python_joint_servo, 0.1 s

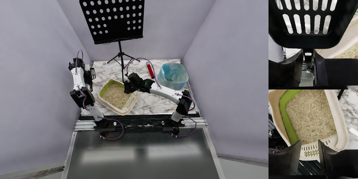R joints 57 97 87 -33 0 25, 240 94 219, 39 63 -68, 59 -73 -34, 42. L joints 21 106 104 -74 5 10, 343 435 188, 26 2 -97, 18 -98 2, 23. Camera -156 27 961, 47 1 -88, -2 -100 -2
right.servo_j([0.990, 1.695, 1.523, -0.573, -0.001, 0.443])
right.gripper.move(0.042)
left.servo_j([0.369, 1.842, 1.817, -1.291, 0.086, 0.172])
left.gripper.move(0.023)

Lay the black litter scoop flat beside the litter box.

right.servo_j([1.018, 1.898, 1.741, -0.841, 0.051, 0.271])
left.servo_j([0.381, 1.982, 1.667, -1.120, 0.056, 0.259])
left.gripper.move(0.000)
